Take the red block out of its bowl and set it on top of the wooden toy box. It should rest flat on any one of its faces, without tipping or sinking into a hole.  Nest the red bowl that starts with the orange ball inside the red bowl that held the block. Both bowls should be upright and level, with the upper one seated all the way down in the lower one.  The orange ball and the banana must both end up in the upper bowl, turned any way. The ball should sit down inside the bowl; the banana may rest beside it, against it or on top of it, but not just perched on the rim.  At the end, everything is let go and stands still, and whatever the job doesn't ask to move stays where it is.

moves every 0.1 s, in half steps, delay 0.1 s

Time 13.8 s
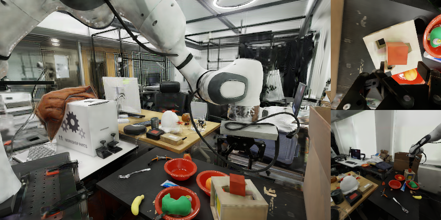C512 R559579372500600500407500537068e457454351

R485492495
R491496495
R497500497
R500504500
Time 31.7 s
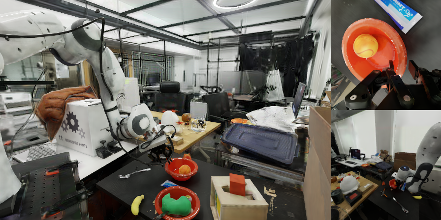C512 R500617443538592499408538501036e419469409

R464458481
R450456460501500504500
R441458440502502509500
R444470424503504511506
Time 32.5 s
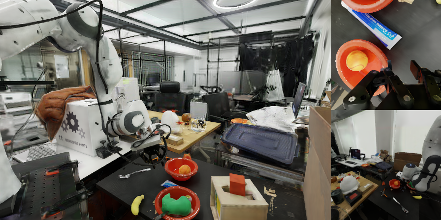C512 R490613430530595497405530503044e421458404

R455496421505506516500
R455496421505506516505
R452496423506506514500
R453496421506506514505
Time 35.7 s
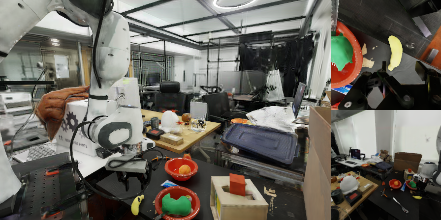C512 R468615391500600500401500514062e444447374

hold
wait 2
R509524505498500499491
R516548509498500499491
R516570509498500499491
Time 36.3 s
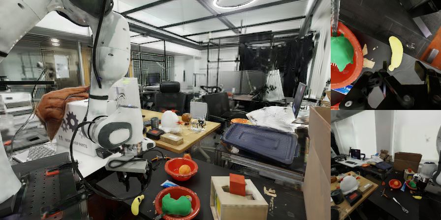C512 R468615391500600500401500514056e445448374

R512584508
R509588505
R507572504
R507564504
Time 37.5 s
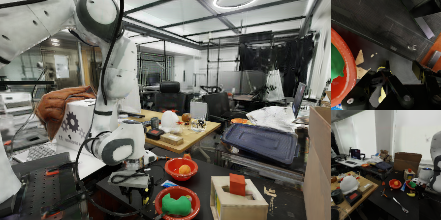C512 R468629391500600500401500513050e450461378

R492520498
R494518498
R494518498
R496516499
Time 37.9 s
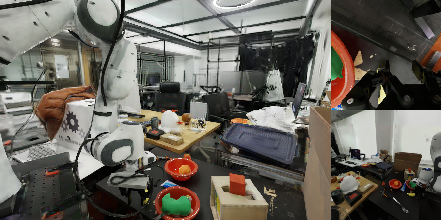C512 R468630391500600500401500513050e450462379

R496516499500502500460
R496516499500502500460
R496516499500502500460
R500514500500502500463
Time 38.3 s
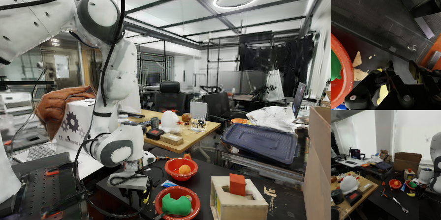C512 R467631390500600500401500514033e450462379

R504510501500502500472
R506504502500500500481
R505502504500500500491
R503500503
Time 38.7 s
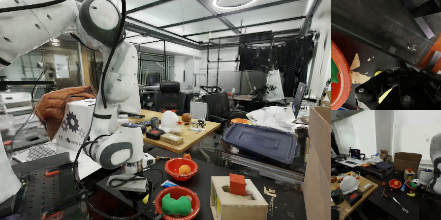C512 R467632390500600500401500514000e450464379

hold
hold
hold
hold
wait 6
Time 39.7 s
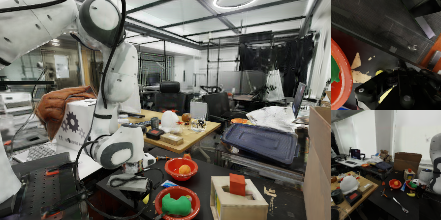C512 R467632390500600500401500514000e450464379

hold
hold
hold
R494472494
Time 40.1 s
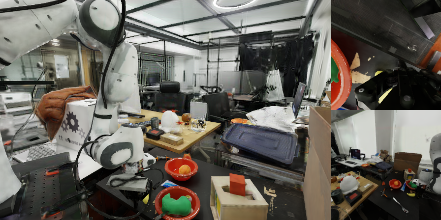C512 R467632390500600500401500514000e450463379

R485448489
R496420507499500496518
R507400525498500493518
R520406544497498489540
R521422546497498489531
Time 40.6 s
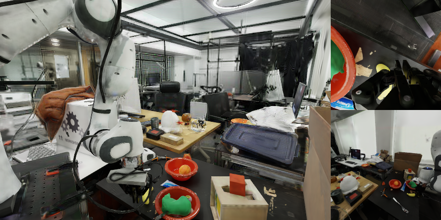C512 R468626393501600500401501514016e447458380

R519442539495500488522
R517460526497502491532
R516472515496504493524
R517480512497504495516
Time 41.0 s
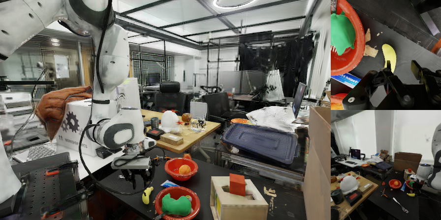C512 R471618401506600500401506511050e441452383

R520482508497506495507
R522482509497506495500
R520482510497506495500
R517482512497504495500
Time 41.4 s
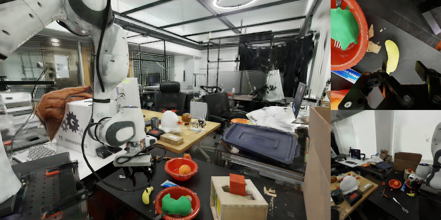C512 R473617402508600499401508511062e439451385

R517482512499504496500
R515484507499504496500
R510486501499506498500
R507488498499506498500
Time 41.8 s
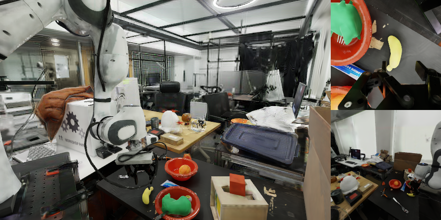C512 R475617405509600499401509510062e438451386

R507488498499506498500
R507488498499506498500
R505488497499506498500
R505488497
R501490498
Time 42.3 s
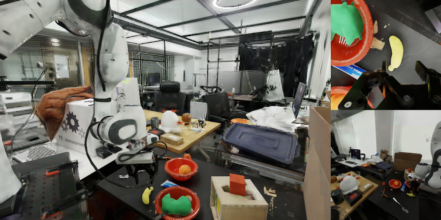C512 R476616404510600499401510512062e438451386

R499494498
R497496497
R495498496
R495500496
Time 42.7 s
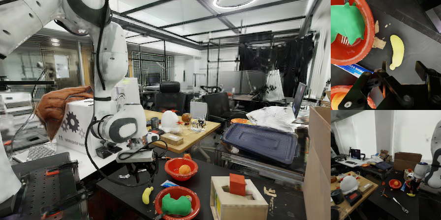C512 R476615405510599498401510513062e437450386

R497500497
hold
hold
hold
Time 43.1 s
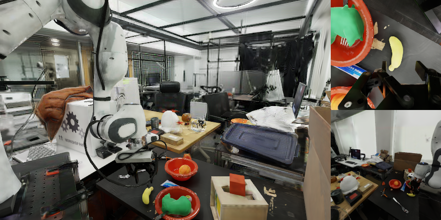C512 R476615404510599498401510513062e437450386

hold
R511524505500500500491
R520546510500500500491
R522568509500502500491
R521584506
R518588503
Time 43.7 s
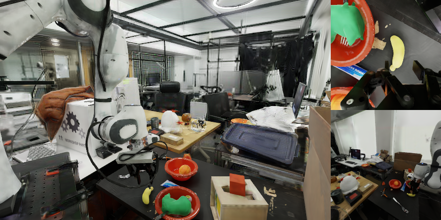C512 R477617405510599498401510513051e438452387

R515572505
R515564507
R512556508
R512552510
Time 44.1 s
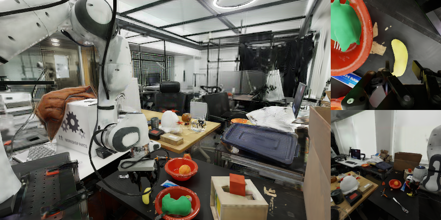C512 R477625404509599496401510513050e440459389

R510548509
R510544509
R505538506
R501532504
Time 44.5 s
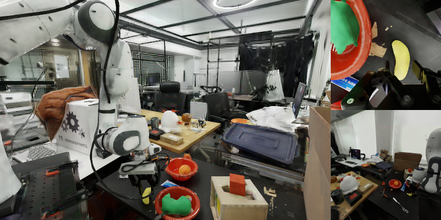C512 R478629403509599496401510513050e441462390

R498526501
R496524501
R498522501
R498520501
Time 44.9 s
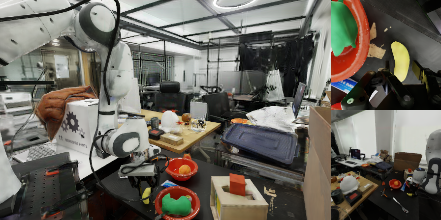C512 R477630403509599496401510513050e441463390

R498520501
R499518502
R499518502504502499460
R499518502504502499460
